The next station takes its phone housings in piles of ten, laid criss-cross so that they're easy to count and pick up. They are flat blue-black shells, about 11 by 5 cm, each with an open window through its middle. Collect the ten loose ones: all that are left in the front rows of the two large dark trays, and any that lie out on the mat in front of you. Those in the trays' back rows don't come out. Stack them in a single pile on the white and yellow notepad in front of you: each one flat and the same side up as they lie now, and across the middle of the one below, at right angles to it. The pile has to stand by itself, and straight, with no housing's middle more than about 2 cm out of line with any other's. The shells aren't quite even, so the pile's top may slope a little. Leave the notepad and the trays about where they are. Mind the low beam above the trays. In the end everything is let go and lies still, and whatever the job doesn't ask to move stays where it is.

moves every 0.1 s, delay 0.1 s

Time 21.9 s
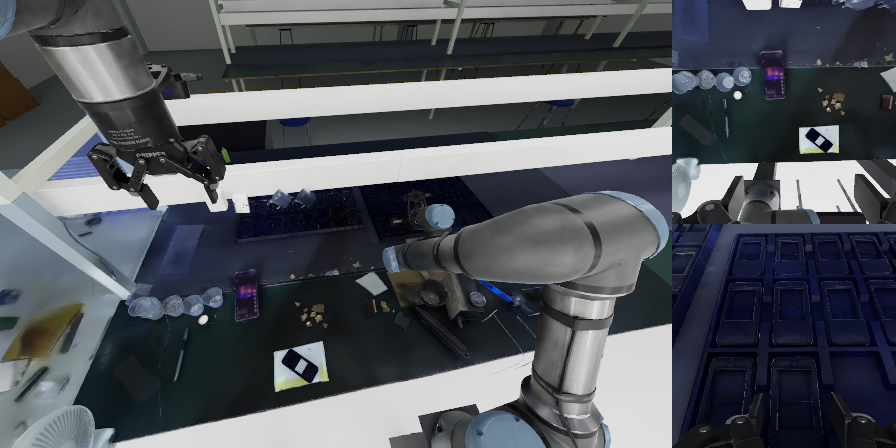C547 R564692429488576564598500519057 L438572323500600500599500516088

R500510505
R500510503
R500509502
R500507501
R500505501
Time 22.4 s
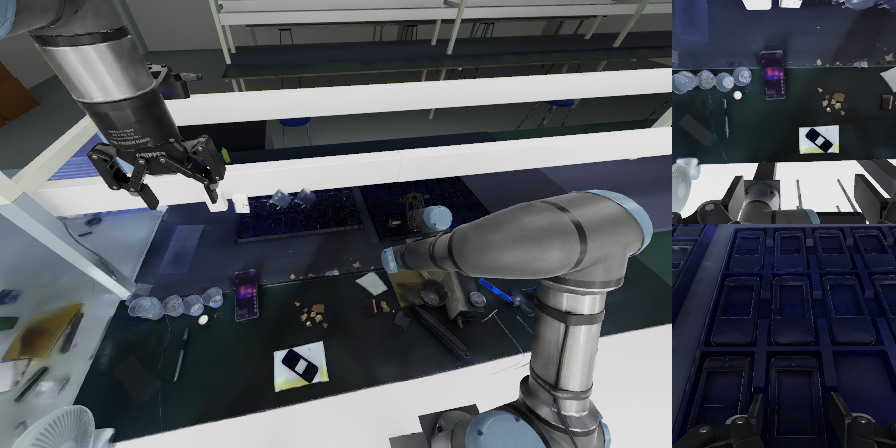C547 R563695430488576564598500519057 L438572323500600500599500516088

R500504500500501500462
R500502500500501500462
R500501500500501500462
hold
R500498500500500500473
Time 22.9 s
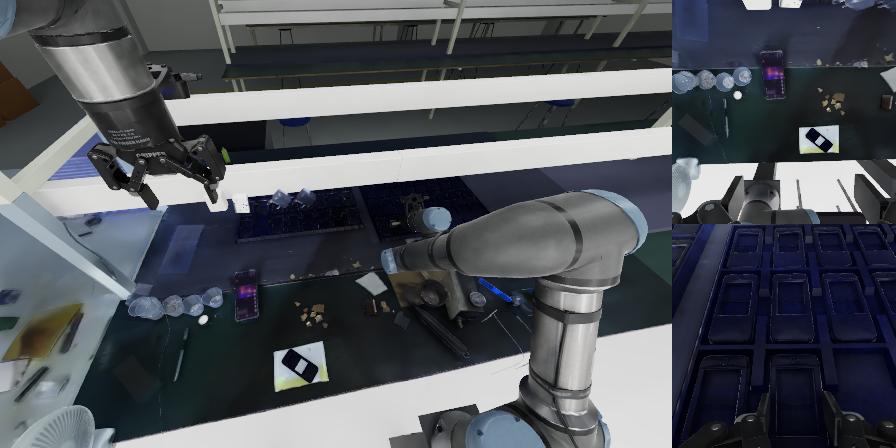C547 R564696430488576564598500518045 L438572323500600500599500516088

R500496500500500500474
R500490500500500500474
R500485500
R500481500
R500478500
R500482501
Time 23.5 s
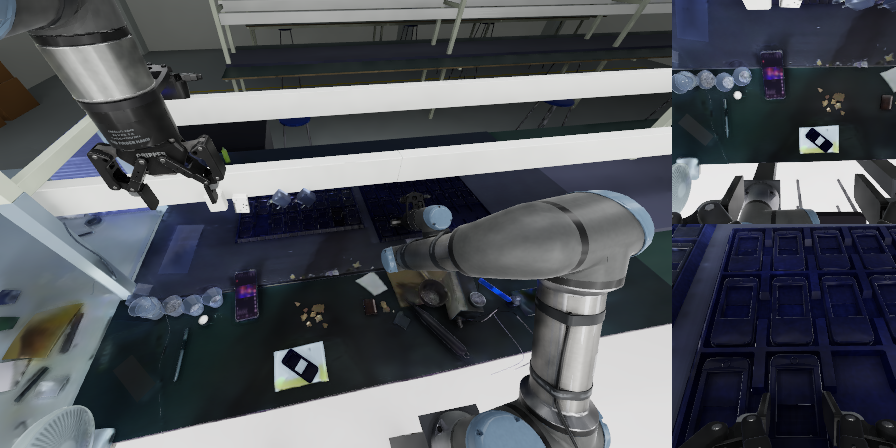C547 R564693430488576564598500518045 L438572323500600500599500516088

R500487501
R500491501
R500494501
R500496500
R500497500
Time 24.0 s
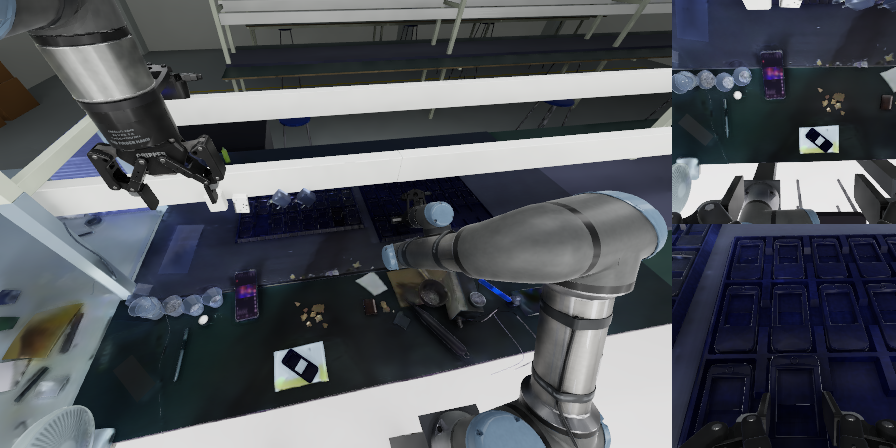C547 R564691430488576564598500518045 L438572323500600500599500516088

R500497500
hold
hold
hold
hold
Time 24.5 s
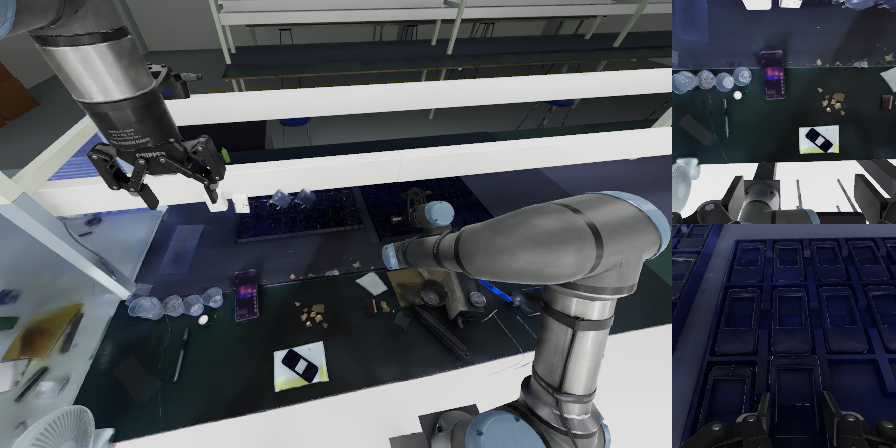C547 R564690430488576564598500518045 L438572323500600500599500516088

hold
R487502495500496500490
R453503481499486499490
R404505456497471498490
R352506421496453497490
R370505428497459497490
R403504442498469498490
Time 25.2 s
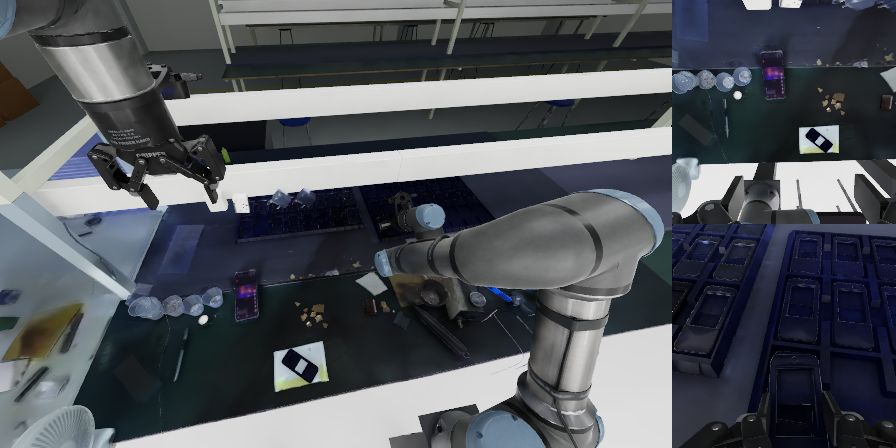C547 R544690422476577559593499538045 L438572323500600500599500516088

R383504413498459498490
R411503431498468499490
R375503383498450499490
R403502404498460499490
R428502424499469499490
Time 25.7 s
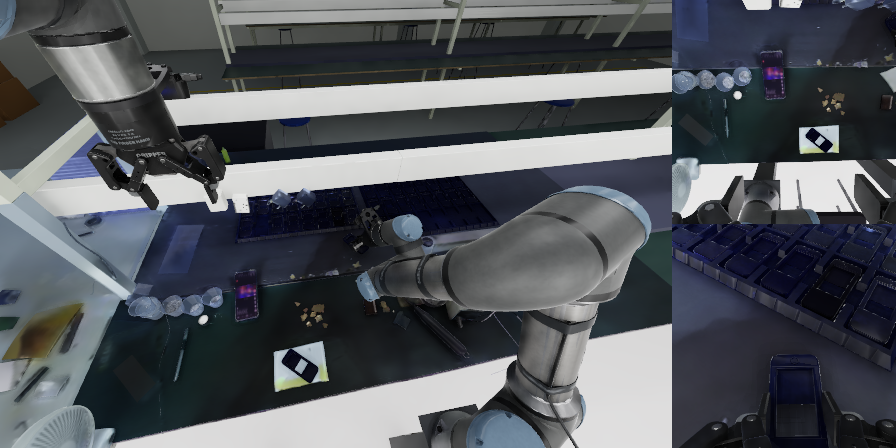C547 R507692394455579541566499575045 L438572323500600500599500516088

R412502385499457500490
R433502407499466500490
R414501355499449501490
R435500382500459501490
R453500409500469501490
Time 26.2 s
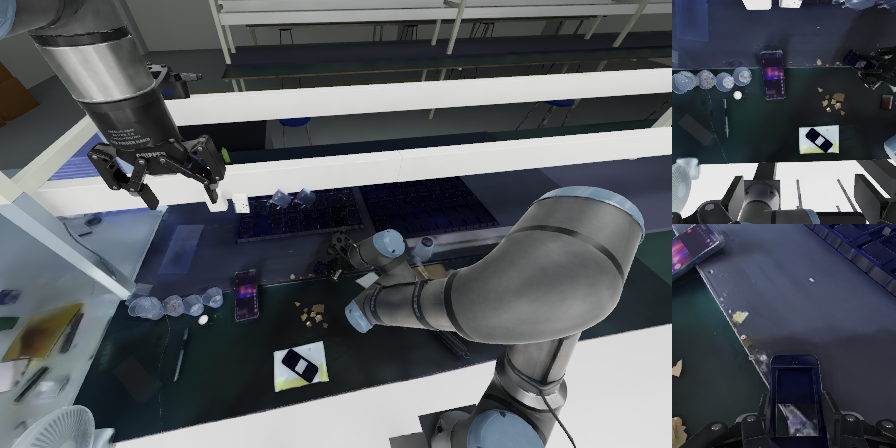C547 R483692361442580518530500596045 L438572323500600500599500516088

R452499378500460502490
R455497346499450504490
R464497366499456503490
R476497399499467503490
R485497394499466503490
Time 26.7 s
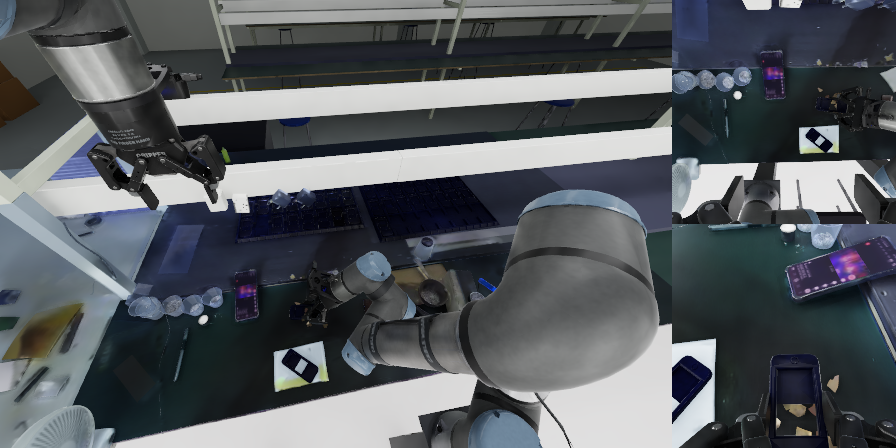C547 R470691324438578491487500599045 L438572323500600500599500516088

R492497395499466504490
R496497403499469504490
R499498428500477503490
R500498455500485502490
R500499476500492501490
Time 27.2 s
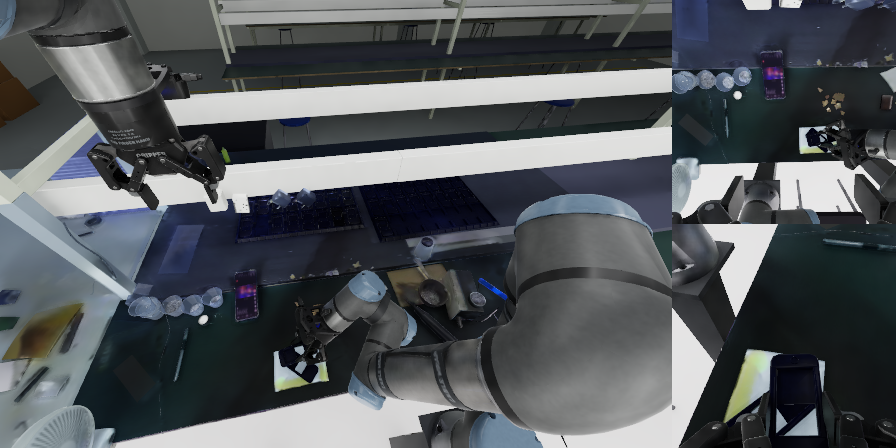C547 R468691299440576474460500592045 L438572323500600500599500516088

R500499488500496501490
R500500494
R500500497
hold
hold
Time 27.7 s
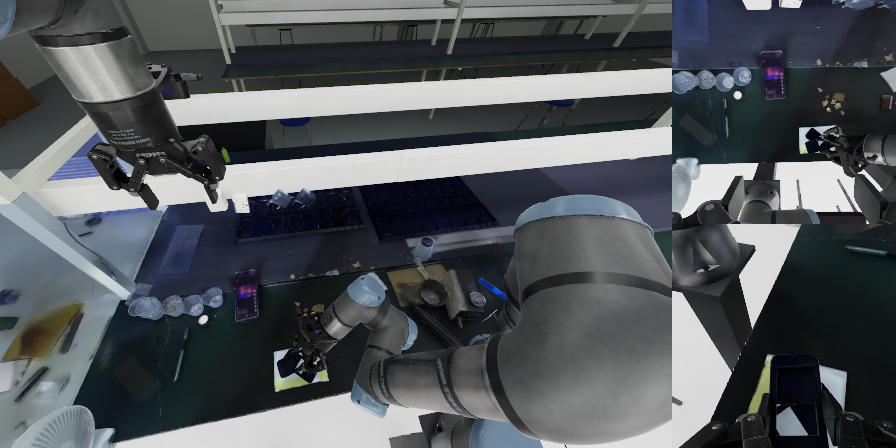C547 R468690294441575471456500590045 L438572323500600500599500516088

hold
hold
R501504500500492499490
R501507500500484499490
R501510500500476499490
R501512499500471500490
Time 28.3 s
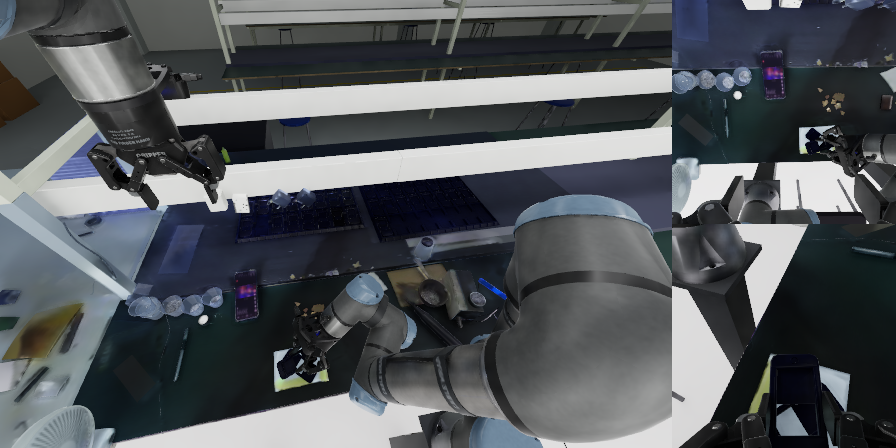C547 R468691294444576466448500586045 L437572323500600500599500516088

R502513499500468500490
R502513499499467500490
R502513499499467500490
R502513499499466500490
R502514500499475500490
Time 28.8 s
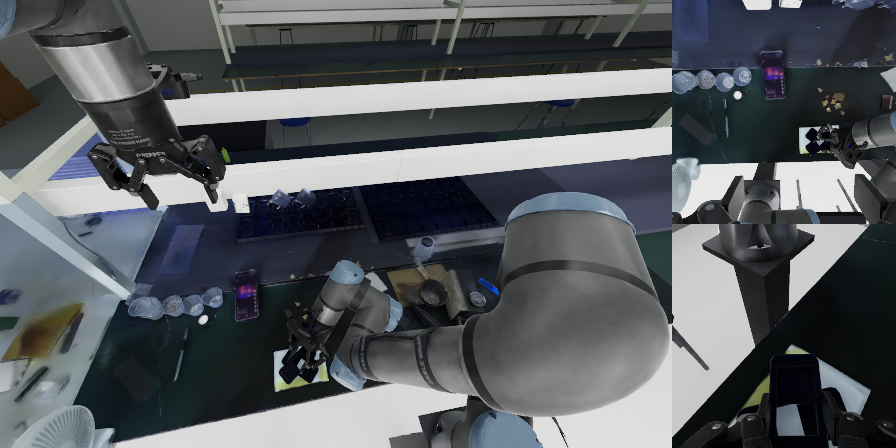C547 R469695294459576450423500563045 L437572323500600500599500516088

R502514500500483500490
R501513500500490500490
R501512500500495500490
R500510501500498500514
R500508501500499500512
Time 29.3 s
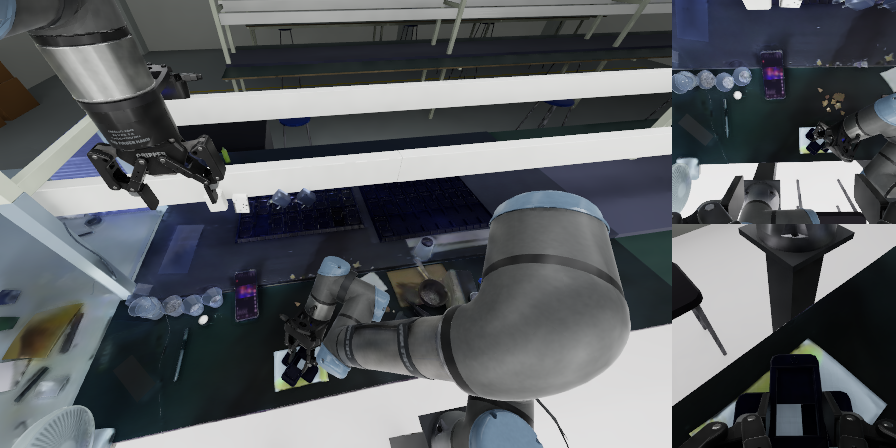C547 R469699293467576444414500551045 L437572323500600500599500516088

R500505501500500500512
R500503501500500500512
R500500501500500500512
R500498501
R500493501
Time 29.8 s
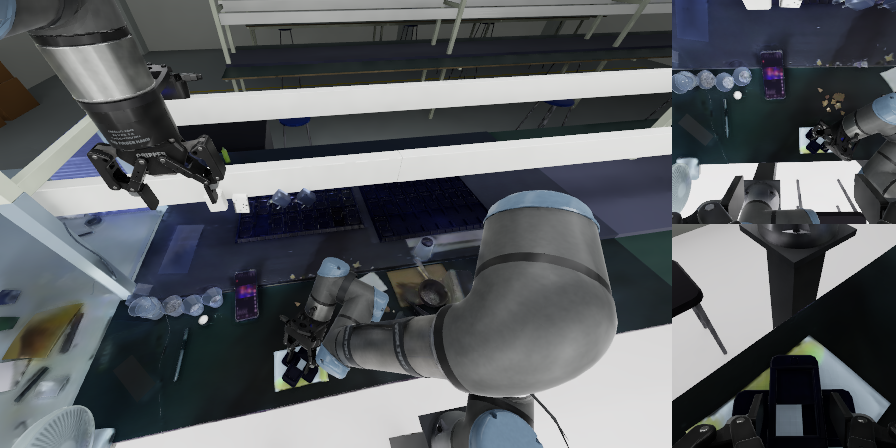C547 R469700294467576444414500551057 L437572323500600500599500516088

R500488500
R499484501500506500463
R499481501500512500463
R499481501500517500463
R499481501500520500490
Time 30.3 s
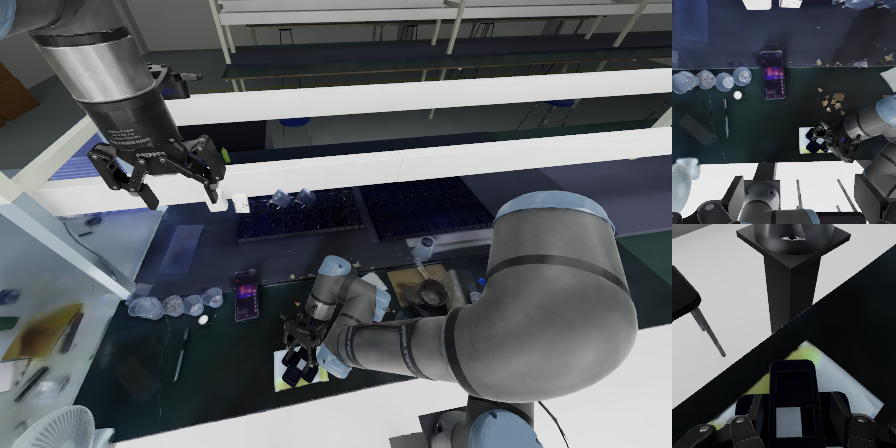C547 R469696294463576446417500556046 L437572323500600500599500516088

R499481501500522500474
R499481502500523500490
R499485501500518500500
R500489501500512500500
R500494501500507500500
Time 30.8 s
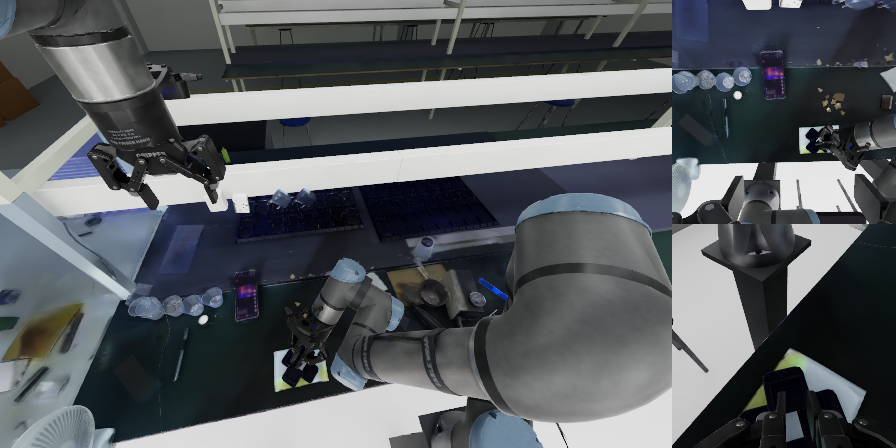C547 R469691294453576455431500572020 L437572323500600500599500516088

R500497501500503500500
hold
R500500505500503500500
R500501518501507498500
R501504539502515496500
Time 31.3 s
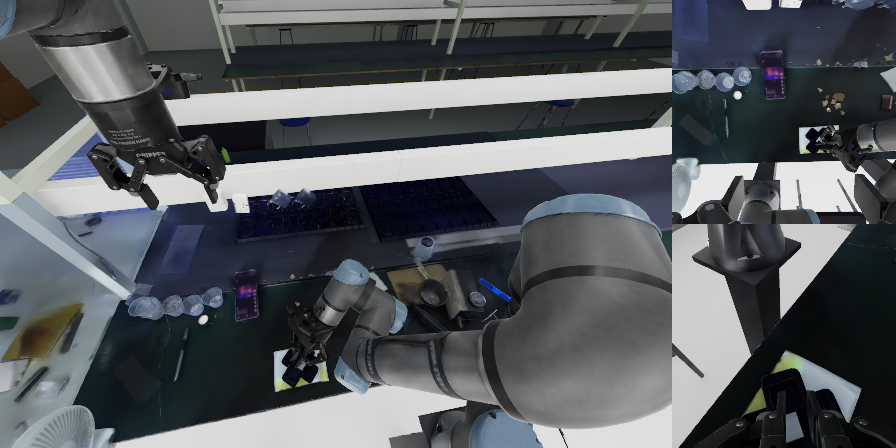C547 R469691294452576456433500574020 L437572323500600500599500516088

R504507565502525494500
R509509592503535492500
R517511617503545491500
R529511640504554490500
R527508613503544493500
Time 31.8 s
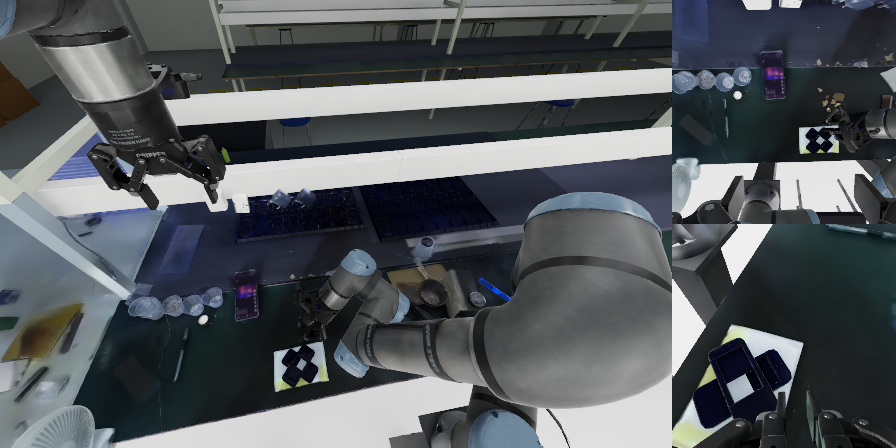C547 R470692315446580473456501590020 L437572323500600500599500516088

R540507626503550493500
R555505637503555495500
R548503611502545496500
R565501625503552497500
R551500591502539498500
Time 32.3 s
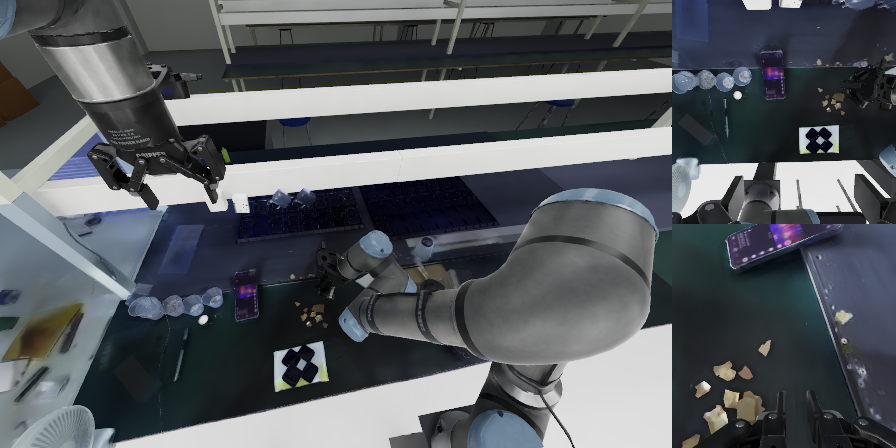C547 R483694357447584507513499599020 L437572323500600500599500516088

R570498606503547500500
R591496617504555501500
R578496596503545502500
R596494602504551503500
R573495573503537503500
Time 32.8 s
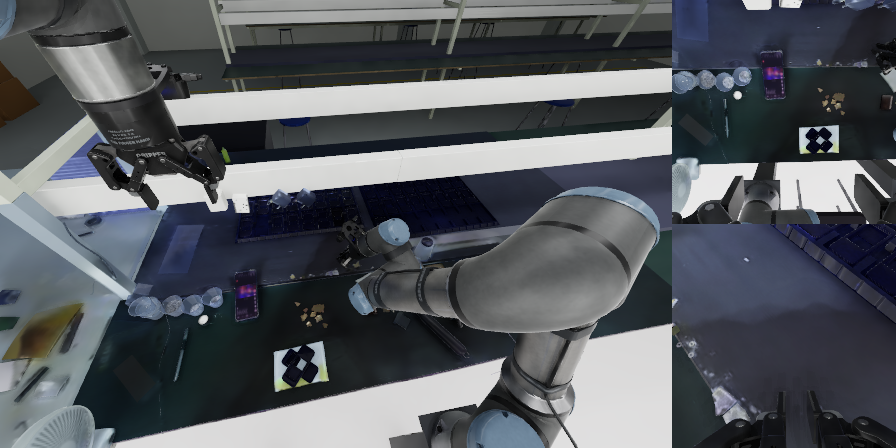C547 R505693388457583535559497581020 L437572323500600500599500516088

R589493578504543504500
R601491579505546505500
R583492562504537504500
R591491561505539505500
R588491553506537505500
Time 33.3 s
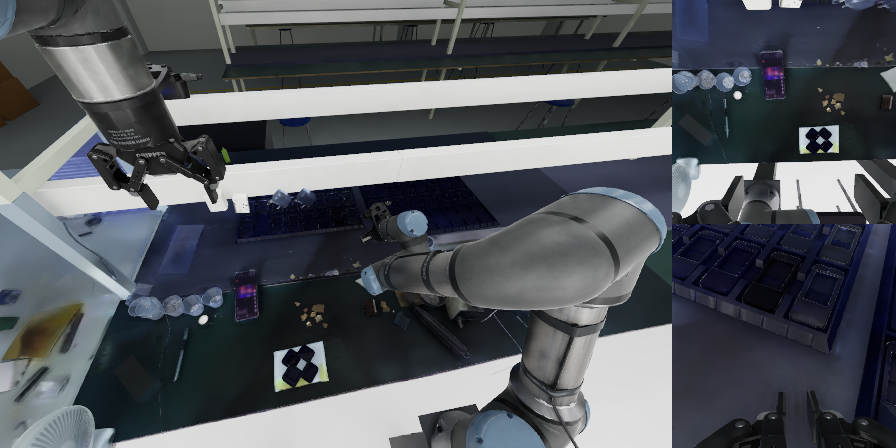C547 R531690411473580554588497548020 L437572323500600500599500516088

R584491546506534505500
R569493536505527504500
R547496524503518503500
R529498514502510502500
R515500507501505501500
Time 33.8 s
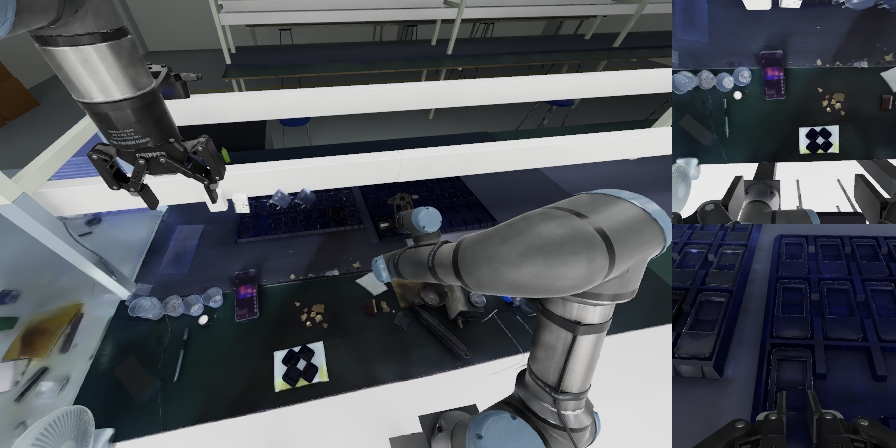C547 R551688422487576564598500521020 L437572323500600500599500516088

R508501504
R504501502
R502502501
R501502501
hold
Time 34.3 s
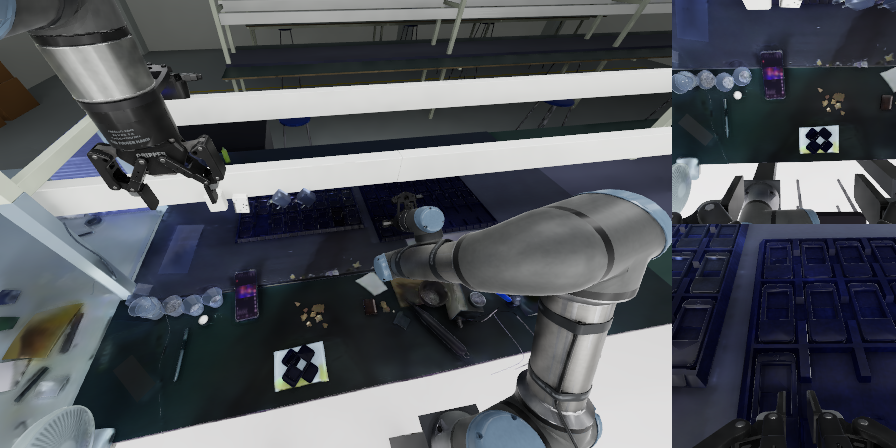C547 R553688423487575565598500519020 L437572323500600500599500516088

hold
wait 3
R499504503
R498508506
R498512510
R497513511
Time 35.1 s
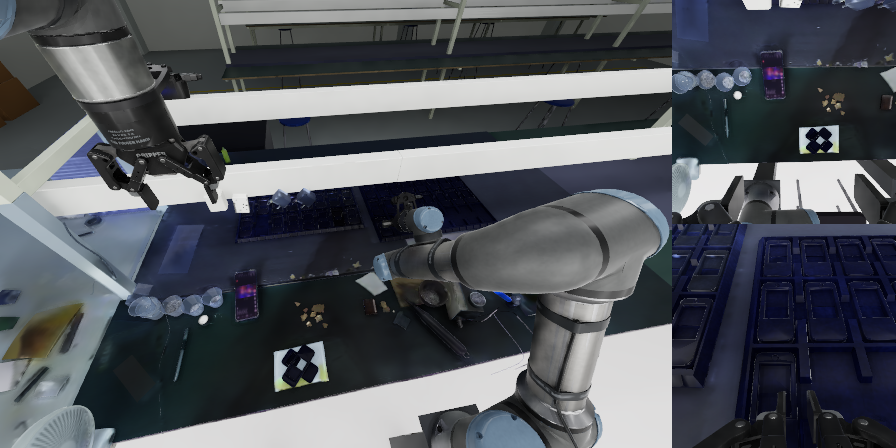C547 R553689424488575565598500519020 L437572323500600500599500516088

R498512510
R498512508
R499512507
R499510505
R499509503
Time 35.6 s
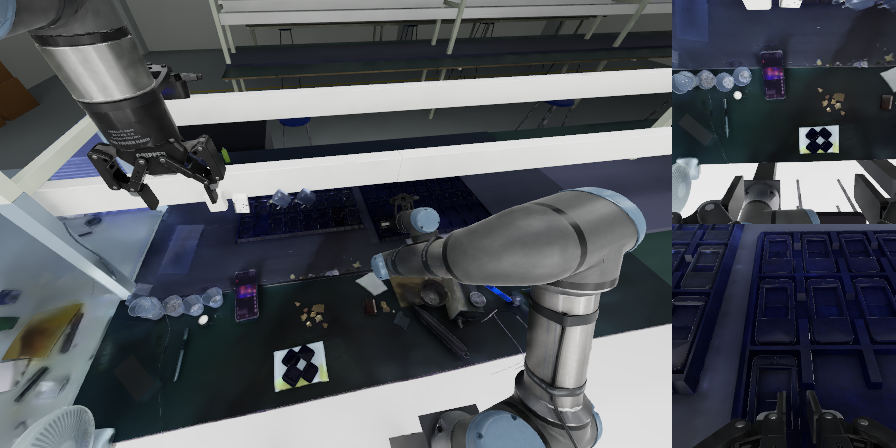C547 R552693427488575565598500519020 L437572323500600500599500516088

R499509502
R500507501
R500506500
R500504500500499500479
R500502500500499500479
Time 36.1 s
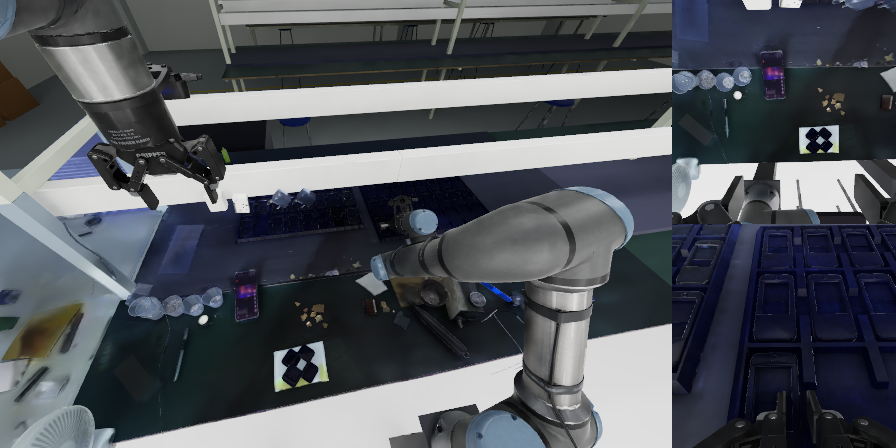C547 R552695427488575565598500519020 L437572323500600500599500516088

R500501500500499500479
hold
R500499500500500500490
R500499500500500500494
R500497500500500500494
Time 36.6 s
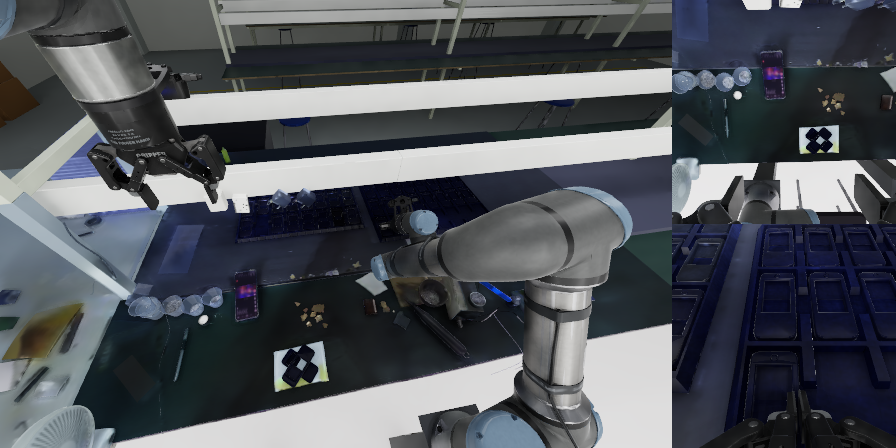C547 R552696427487576564598500520005 L437572323500600500599500516088

R500495500500500500494
R500489500
R500484500
R500480500
R500479500
R500484500
R500488500
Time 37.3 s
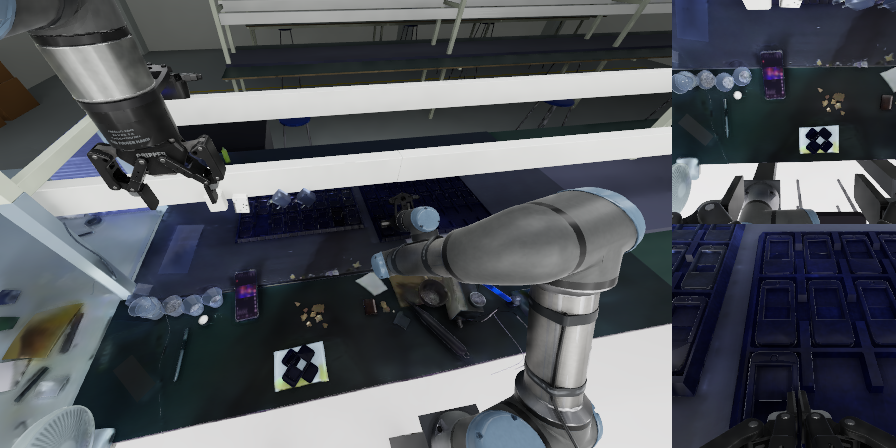C547 R552691427487576564598500520005 L437572323500600500599500516088

R500493500
R500495500
R500497500
R500497500
R500498500
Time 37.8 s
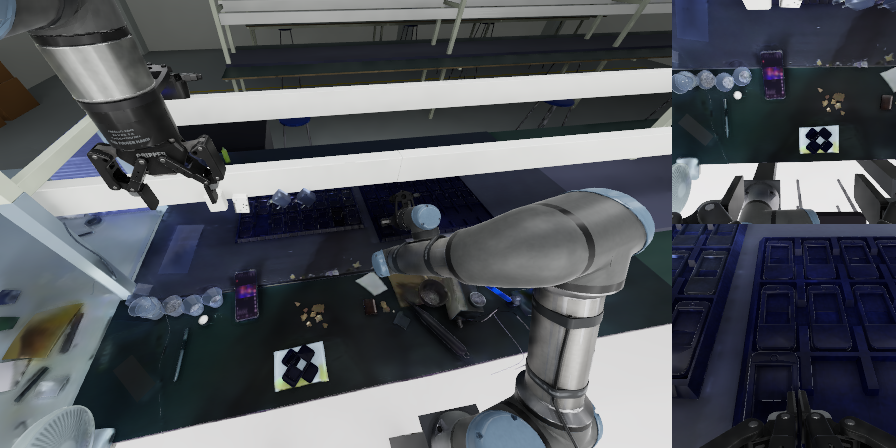C547 R552690427487576564598500520005 L437572323500600500599500516088

hold
hold
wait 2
R495501498
R480501491499498500494
R459501480499495500494
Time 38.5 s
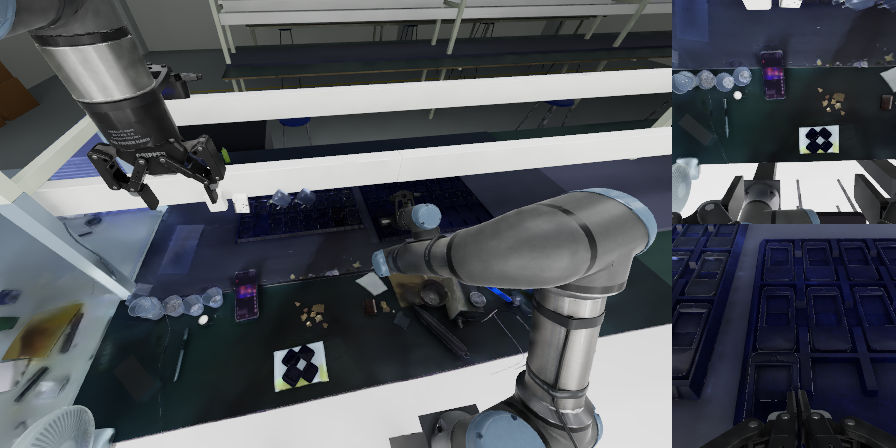C547 R552689427487575564598500520005 L437572323500600500599500516088

R433501464499491500494
R409501447499488500494
R388501428499484500494
R409501439499487500494
R401501424499485500494
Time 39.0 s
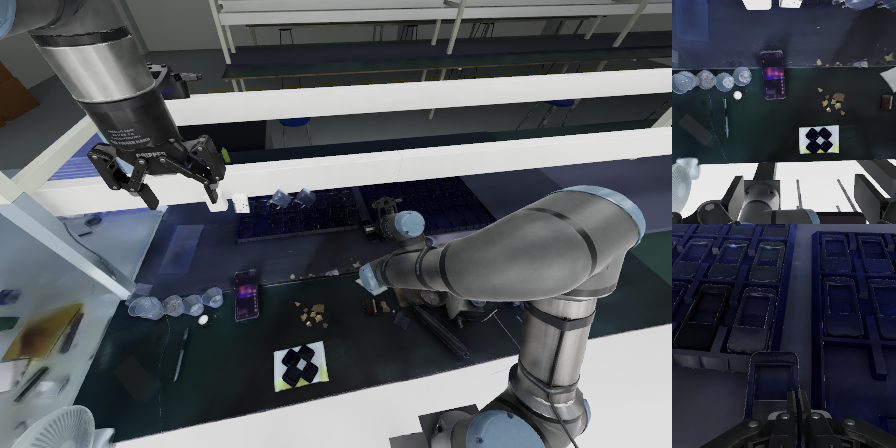C547 R528689413480576562595500531005 L437572323500600500599500516088

R396502407499482500494
R417502423500485500494
R410502404500483500494
R409502388500480500494
R429501407500484500494
